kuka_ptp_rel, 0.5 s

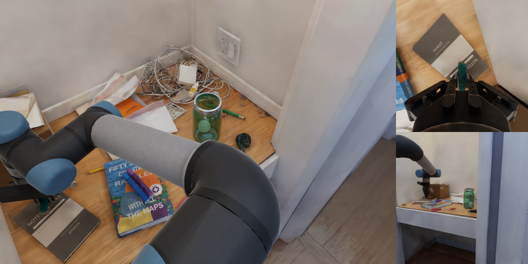R joints -145 -30 49 -114 -84 220, 613 625 60, 1 13 -99, 9 99 14, 20. Camera 145 342 759, 61 -20 -76, -32 -95 0

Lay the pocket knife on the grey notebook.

PTP_REL {A1 -0.04, A2 0.51, A3 0.54, A4 -1.04, A5 0.01, A6 -0.05}
GRIP(0.0)
